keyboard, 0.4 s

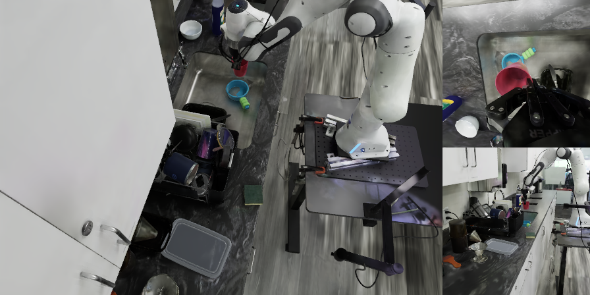R 73 1038 1015, 5 99 15, -25 16 -96, 5. Camera 1187, 0 86 50, 100 0 0

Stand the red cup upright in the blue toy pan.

> d6 f40 w23 x5
